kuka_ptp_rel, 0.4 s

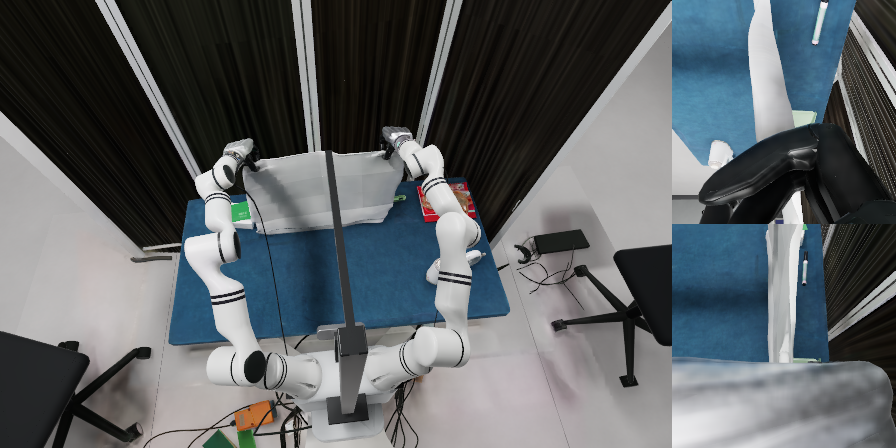R joints 90 -62 22 -38 113 34 -150, 647 -189 361, 0 53 -85, 100 0 0, 8, tips -18 98 105, -36 111 135, -42 82 97, -58 80 89, -63 82 58. L joints -100 -61 34 -37 -20 -27 14, 642 217 357, 0 -50 -87, 100 1 0, 9, tips 5 95 113, 22 106 139, 29 81 92, 42 77 76, 60 72 74. Camera -182 18 1334, 51 -3 -86, -8 -100 -2

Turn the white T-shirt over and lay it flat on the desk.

R: PTP_REL {A1 -0.01, A2 0.03, A3 0.06, A4 -0.14, A5 0.01, A6 -0.01, A7 0.12}
R: GRIP(0.0)
L: PTP_REL {A1 -0.02, A2 -0.14, A3 0.10, A4 0.49, A5 0.08, A6 -0.36, A7 -0.26}
L: GRIP(0.0)
